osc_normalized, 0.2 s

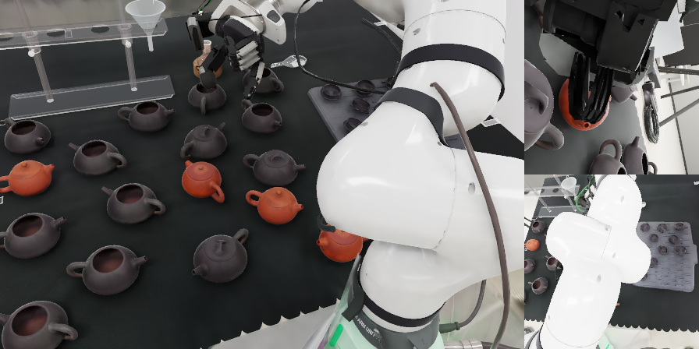R 572 59 141, -65 53 -55, -64 -77 1, 67, tips -12 -85 261, -13 10 267, -38 -48 187, -55 -49 184, -73 -50 175. Camera -247 307 724, 66 -27 -70, -35 -94 4

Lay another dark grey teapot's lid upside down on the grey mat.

[-0.037, 0.139, -0.143, 0.027, 0.033, -0.001, -0.53, 0.000, 0.000, 0.000, 0.000, 0.000, 0.000, 0.000, 0.000, 0.000, 0.000, 0.000, 0.000, 0.000, 0.000, 0.000]
